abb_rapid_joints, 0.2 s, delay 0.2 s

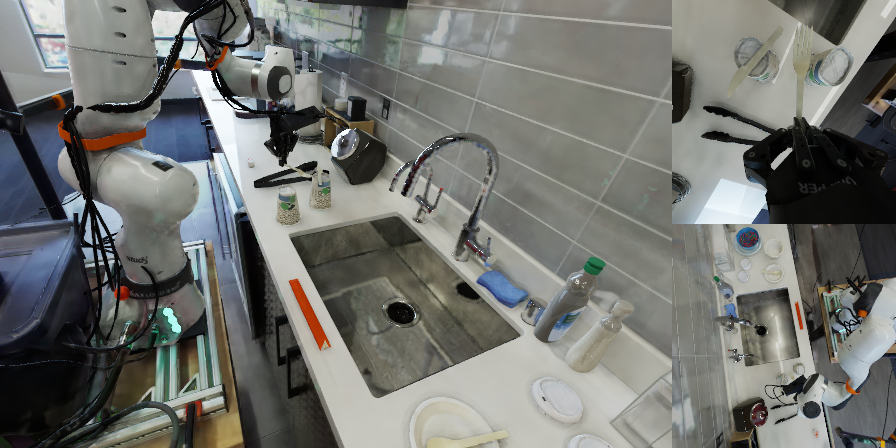R joints 43 10 5 -125 -2 136 -68, 365 417 332, 0 0 -100, -89 -46 0, 9. Camera 123 -592 803, 34 75 -57, 93 -37 6
MoveAbsJ [43.4,10.4,5.3,-125.4,-1.8,136.3,-68.2], vmax, fine, tool0;
g_MoveTo 8.6;

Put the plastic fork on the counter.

MoveAbsJ [45.0,23.5,4.7,-118.1,-3.7,141.9,-56.9], vmax, fine, tool0;
g_MoveTo 0.0;
